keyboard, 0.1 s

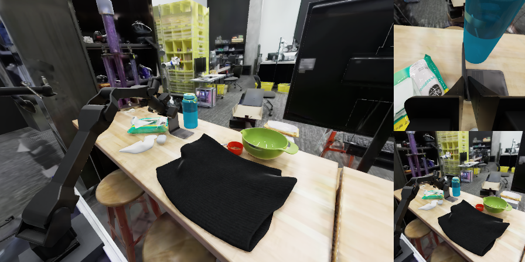R -162 324 822, 41 70 59, 82 0 -57, 4. Camera 434, -1 46 89, 100 2 0

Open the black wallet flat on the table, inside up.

> x4
